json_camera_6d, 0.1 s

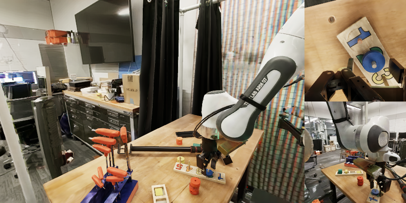R 243 295 639, 4 97 25, -83 17 -53, 56. Camera 475, -3 -97 -24
{"arm": {"position": [0.243, 0.295, 0.639], "rotation": [0.557, 0.189, -0.809, -0.830, 0.175, -0.530], "gripper": 0.056}}

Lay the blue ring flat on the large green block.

{"arm": {"position": [0.242, 0.297, 0.634], "rotation": [0.551, 0.185, -0.814, -0.834, 0.154, -0.529], "gripper": 0.055}}
